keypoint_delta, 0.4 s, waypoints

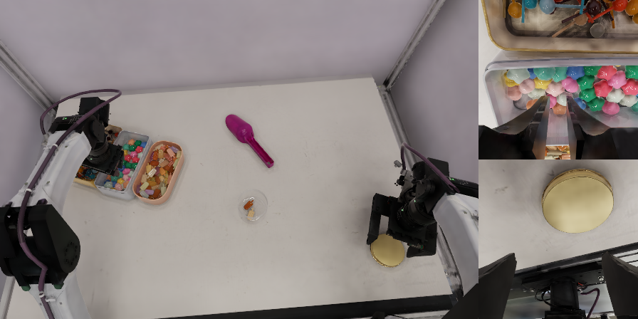R 348 750 154, 0 100 -2, 94 0 -33, 89. L -365 764 368, -31 94 12, 25 -4 97, 19. Camera 826, -2 89 46, 100 2 0

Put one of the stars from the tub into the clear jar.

R500500500496500502504500499 L500510493495503484498499493
